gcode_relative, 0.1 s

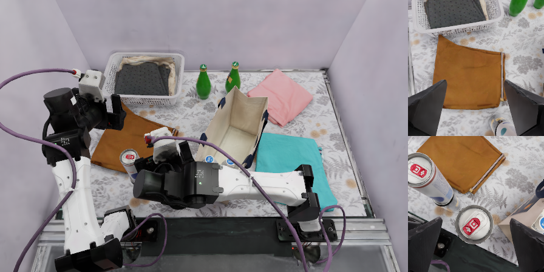R 121 151 295, 79 35 -50, 41 -91 0, 86. L 279 318 341, 88 -19 -44, -20 -98 1, 78. Camera -193 39 971, 52 0 -86, 0 -100 -1

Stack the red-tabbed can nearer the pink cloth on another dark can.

T1 G91 G1 X-1.3 Y-6.8 Z11.4 A0.3 B-1.0 C0.0 S86.2
T2 G91 G1 X0.0 Y0.0 Z0.0 A0.0 B0.0 C0.0 S78.0
